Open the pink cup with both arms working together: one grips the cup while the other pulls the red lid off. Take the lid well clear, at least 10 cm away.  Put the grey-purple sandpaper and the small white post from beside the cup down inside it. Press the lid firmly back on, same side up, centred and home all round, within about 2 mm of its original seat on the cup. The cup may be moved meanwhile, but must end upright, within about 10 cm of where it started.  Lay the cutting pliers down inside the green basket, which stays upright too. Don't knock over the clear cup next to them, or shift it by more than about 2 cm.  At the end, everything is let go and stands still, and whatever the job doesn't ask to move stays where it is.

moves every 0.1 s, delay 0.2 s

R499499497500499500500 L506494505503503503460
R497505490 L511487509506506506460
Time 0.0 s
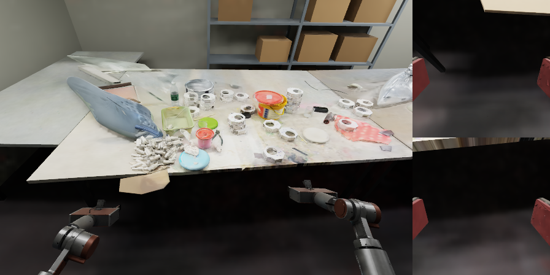C539 R611692394501567575600501498084e613657256 L393705377498566575600502501085e390659238 E500539

R495503482499496500500 L525476517511512511468
R493501475499493500500 L536465525516517516486
R492499467498491500500 L545461524518519518493
R489498461498489500500 L550460520518520518500
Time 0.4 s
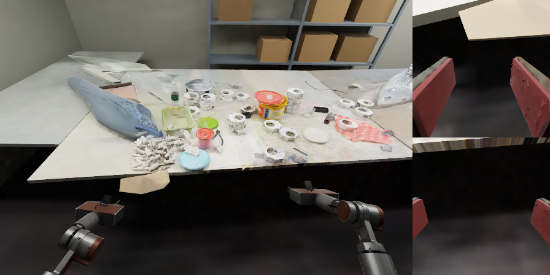C539 R609690389496566575600502503084e616657251 L403696384502554584597519486039e390660239 E500539

R488498458498489500500 L554462513518520517500
R489498457498489500500 L556463509518520517500
R489498457499488499500 L558466502517519516500
R489497457499488499500 L559468497517519515500
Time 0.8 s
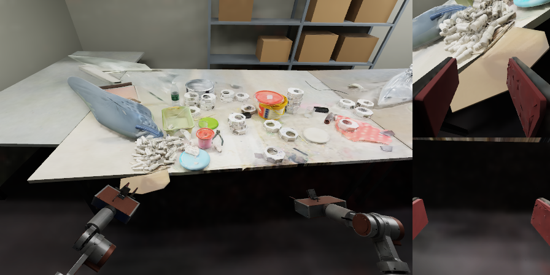C539 R604686374485566574598501519084e625656239 L425681390518533593580550467037e390660240 E500539

R488497456500489501500 L561471491517519514500
R489497457501489501500 L561473486516519514500
R489497457504488502500 L560477481516518513500
R489497457506488503500 L559479477516518512500
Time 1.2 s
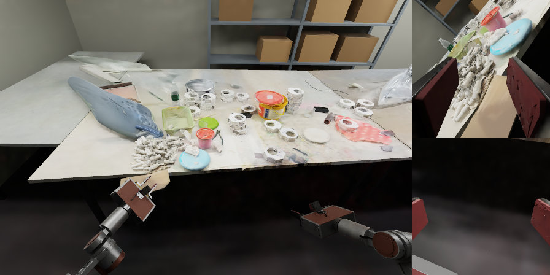C539 R599682357472564571593500536084e636652224 L451669386540516590556574462037e389660241 E500539

R489497456507489505500 L558482472515518511500
R489496457507489505500 L557484469515518511500
R490497457508491506500 L555488464516518511500
R490496457509493508500 L554489461516518510500
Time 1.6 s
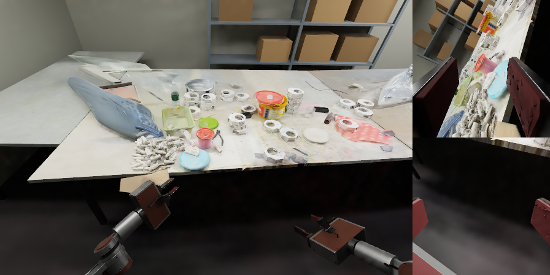C539 R593678341456553573585499552084e646643206 L476662375561505579532590469037e389660243 E500539

R490497457508496509500 L551493457515518510500
R490497459508498509500 L548495455514518510500
R491498465507499509500 L544497455514518509500
R492499470505501508500 L541499455514517508500
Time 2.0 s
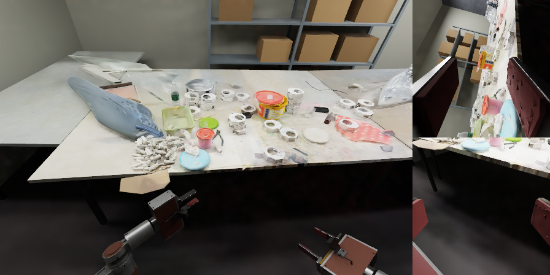C539 R588673325445535576580496560084e648634189 L498660356580501559510598484037e387659246 E500539

R495500480503501505500 L529499468510512505500
R496502487501500504500 L518497480506507503500
R499503493 L508497492503503501500
R500504496 L503497498
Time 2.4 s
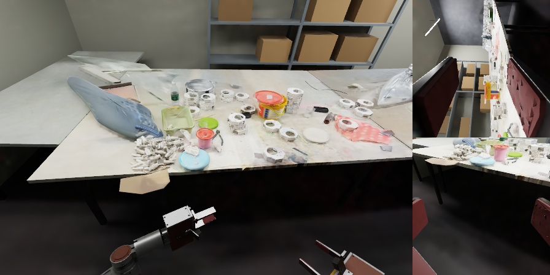C539 R586671316443525578580498560084e636633178 L511660341591501542500600498037e385659250 E500539

R500504497 L500496501
R500504497 L500496501
R499504497 L500496501
R499504497 L500496501
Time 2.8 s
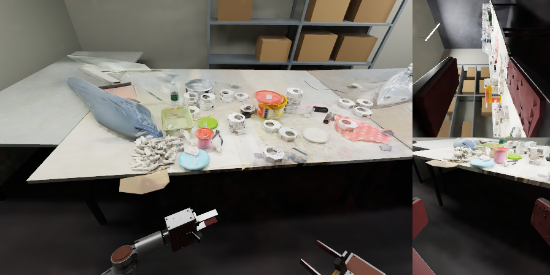C539 R586671316442525578580499560084e635633178 L511661341591501542499600499037e384658250 E500539

R500503498 L500498501
hold
hold
hold
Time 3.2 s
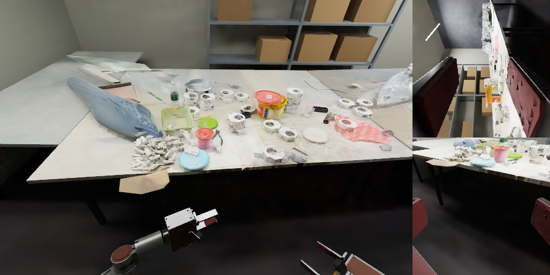C539 R586672316442525578580499560084e635633178 L511661341591501542499600499037e384658251 E500539

hold
B505500503
B510500505
B515500506
B518500507
B520500507
B520500507
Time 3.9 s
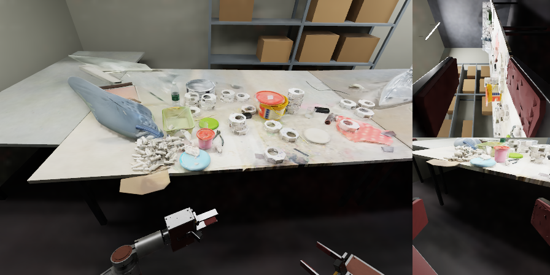C539 R586672317442525578580499560084e635633179 L511660342590501543499600499037e384658251 E500539

B520500507
B521499508
B521499508
B521499508
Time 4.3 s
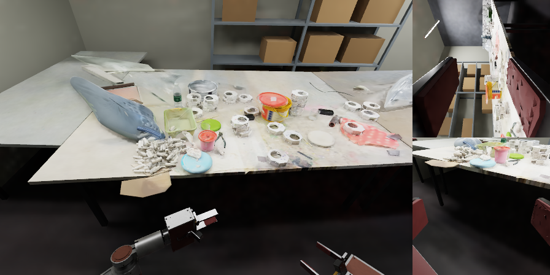C539 R586672318441525577580499561084e636633181 L511660343590501543499600499037e386658251 E500539

B521500508
B520500508
B520500507
B520499508
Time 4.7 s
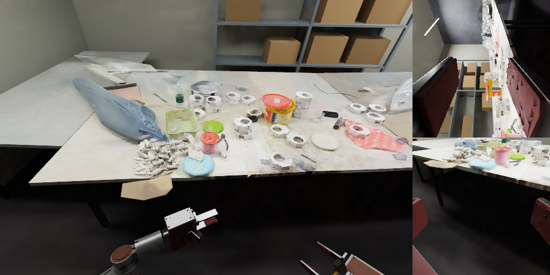C539 R588668320442525578580499560084e637629182 L513657345590501543499600499037e387654254 E500539

B520499508
B521500507
B521500508
B521500507
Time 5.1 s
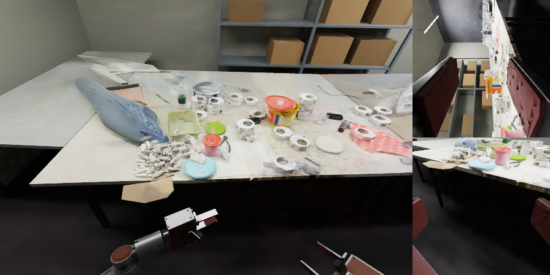C538 R582672316443525578581499559084e630633178 L507660342591501542499600499037e380658252 E500539

B520500507
B520500508
B520500508
B520500508
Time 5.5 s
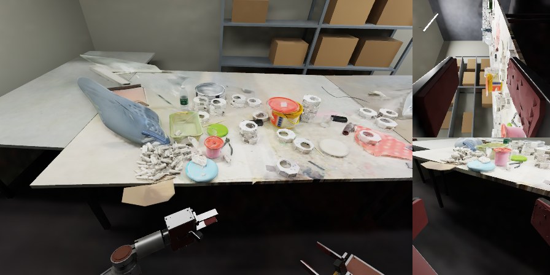C539 R588674318441525577580499561084e638635180 L513662343590501543499600499037e387660250 E500539

B521500508
B521501507
B521501507
B521501508
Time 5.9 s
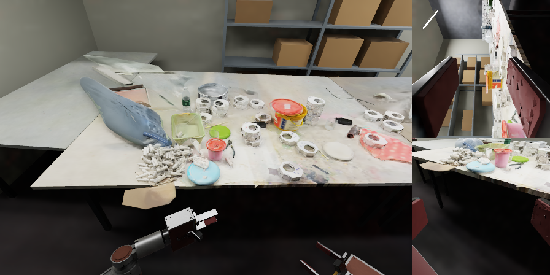C538 R590670322440525576579499562084e642631185 L514658346589501545499600499037e390656252 E500539

B521501508
B520500508
B520500508
B520500507
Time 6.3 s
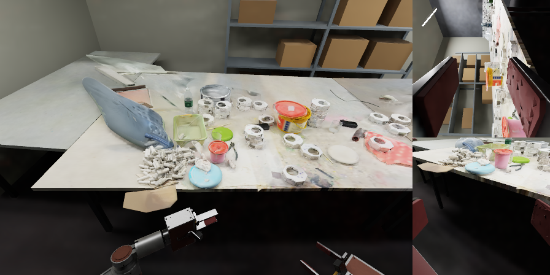C539 R584672318441525577580499561084e634633180 L509660342590501543499600499037e383658250 E500539

B520500507
B521501507
B521501508
B521501508
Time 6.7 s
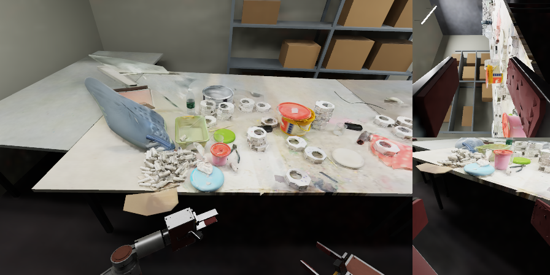C538 R585670317442525578580499560084e633631179 L510659343591501542499600499037e383656252 E500539

B521501508
B520500508
B520500507
B520500507
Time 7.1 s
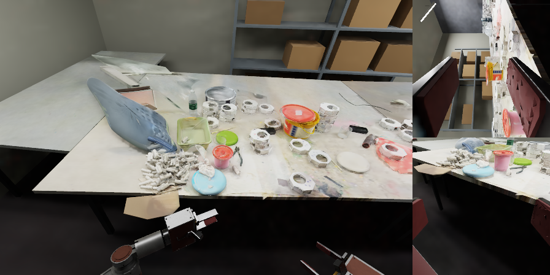C538 R586669319442525578580499560084e635631181 L511658345591501542499600499037e385656254 E500539

B521500508
B521501508
B521501508
B521501508
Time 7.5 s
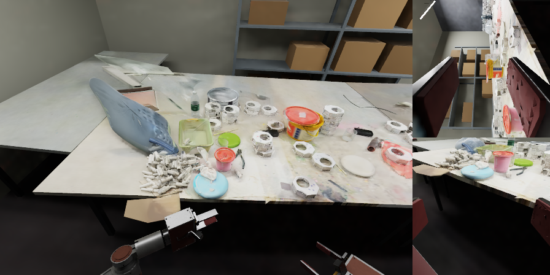C538 R582671317443525578580499560084e630632179 L507659343591501542499600499037e380657252 E500539

B521500507
B520500507
B520500507
B520500508
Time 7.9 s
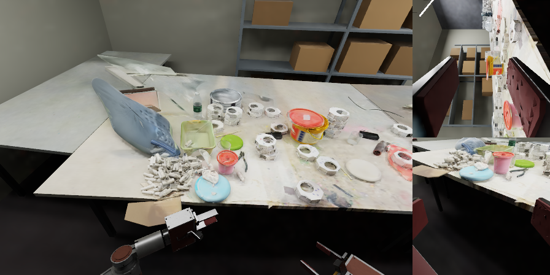C539 R584674319442525577580499560084e634635181 L509662344590501543499600499037e384660253 E500539

B521501508
B521501508
B521501508
B521500507
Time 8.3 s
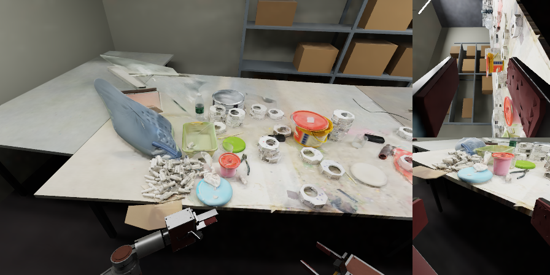C539 R582671317443525578581499559084e629632178 L507660344591501541499600499037e380658254 E500539

B520500507
B520500508
B520500508
B521500508
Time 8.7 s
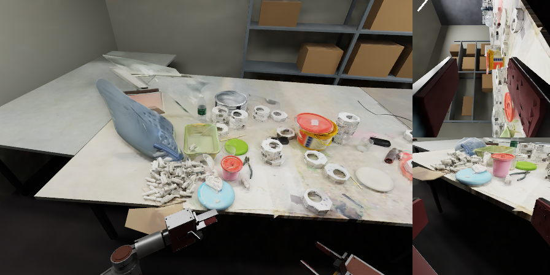C539 R585671318442525578580499560084e633632179 L510659343591501542499600499037e383657252 E500539

B521500508
B521501507
B521501507
B521501508
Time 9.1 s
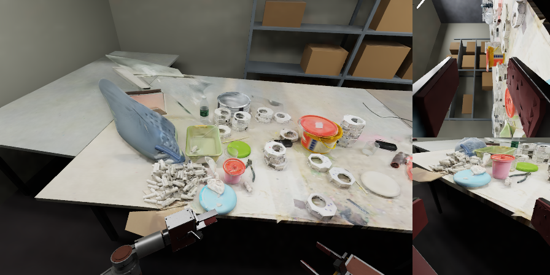C539 R585673317442525577580499561084e635634180 L510661342590501543499600499037e385659250 E500539

B521500508
B521500508
B520500508
B520500507
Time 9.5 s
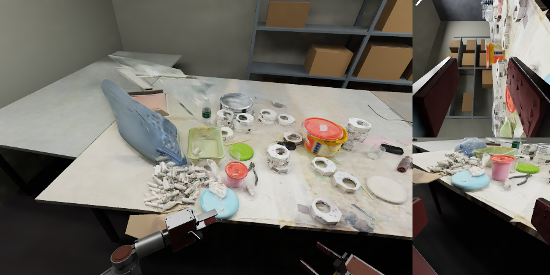C538 R582672319443525578580499559084e630633181 L507660345591501542499600499037e380658255 E500539

B520500507
B520500508
B521500507
B521501508
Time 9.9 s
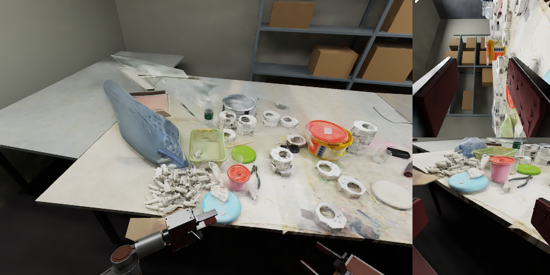C538 R587674317442525577580499560084e636635179 L512662342590501543499600499037e386660251 E500539

B521501508
B521501508
B521500508
B521500507
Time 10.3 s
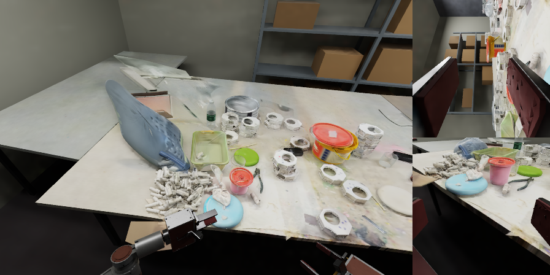C539 R583672315443525578581499559084e631633177 L508660341591501542499600499037e381658251 E500539

B521500507
B521500508
B520500508
B520500508
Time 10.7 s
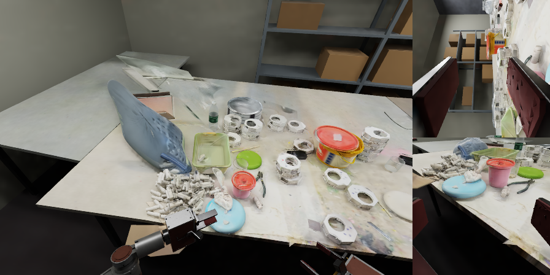C539 R586672313442525578580499560084e635633175 L511661338590501543499600499037e385659247 E500539

B520500508
B521500507
B521500507
B521500507
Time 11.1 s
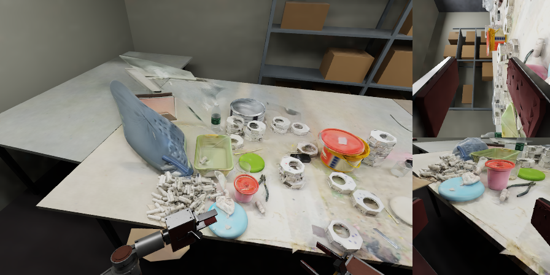C539 R586668316443525578581499559084e634629177 L512656342591501542499600499037e385654252 E500539

B521500508
B521500508
B521500508
B521501508
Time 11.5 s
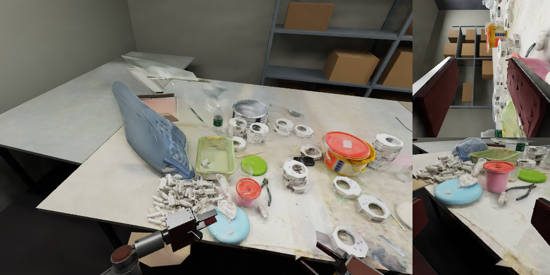C538 R584670318442525577580499560084e634632180 L509659343590501543499600499037e383657251 E500539

B520501507
B520501507
B520500507
B520500508
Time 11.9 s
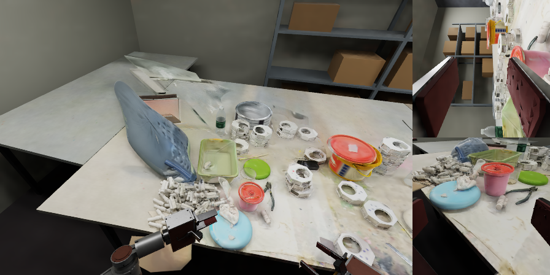C538 R583669315443525578580499559084e632631177 L509658341591501542499600499037e382656250 E500539

B521500508
B521500508
B521500508
B521500508
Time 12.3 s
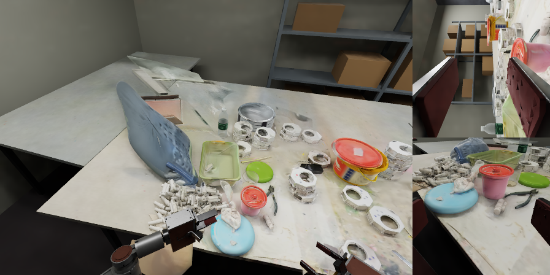C538 R584670318442525577580499560084e633631180 L509658343590501543499600499037e383656251 E500539

B521500508
B521500508
B521500507
B521500507
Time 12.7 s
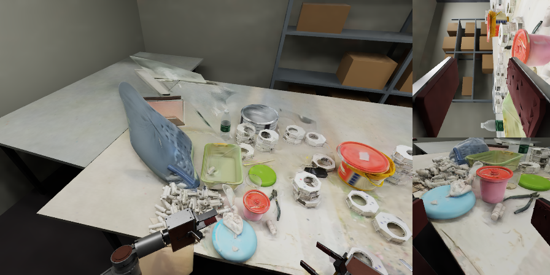C538 R585675320443525578581499559084e633636181 L511663346591501542499600499037e384661256 E500539

B520500507
B520500508
B520500508
B521500508
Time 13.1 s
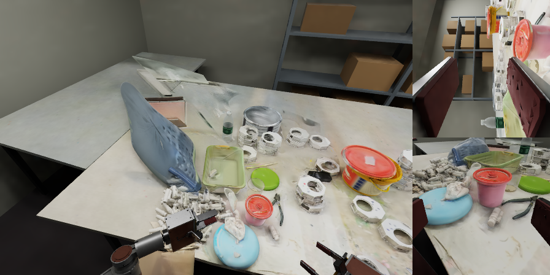C538 R586670320442525577580499560084e635631182 L511658345590501543499600499037e385656253 E500539

B521500508
B521500508
B521500507
B521500507
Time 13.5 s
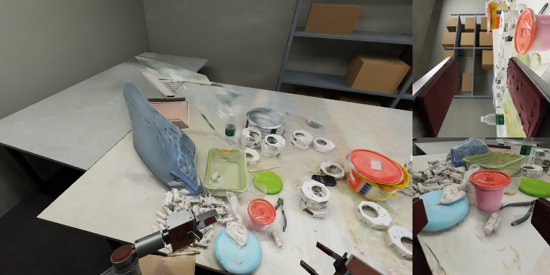C538 R583669321442525577580499560084e633630183 L508657346590501543499600499037e383655254 E500539

B521500508
B521500508
B521500508
B520500508
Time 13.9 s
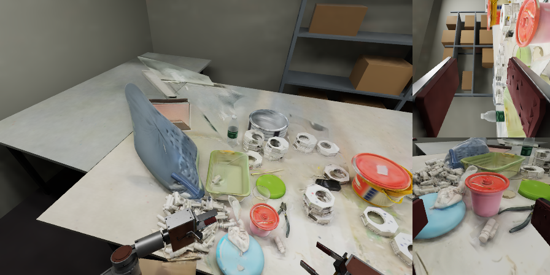C539 R585670317442525577580499560084e635632179 L510659343590501543499600499037e384657251 E500539

B520500507
B520500507
B521500508
B516500506
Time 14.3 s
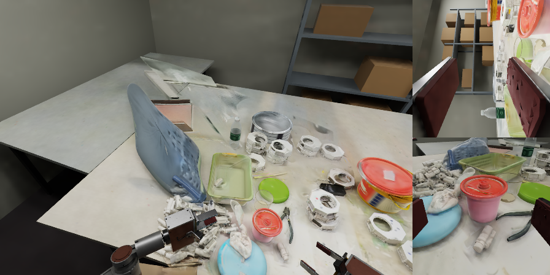C539 R587668318442525578580499560084e636630179 L512657343591501543499600499037e386655252 E500539

B511500504
B506500502
hold
hold
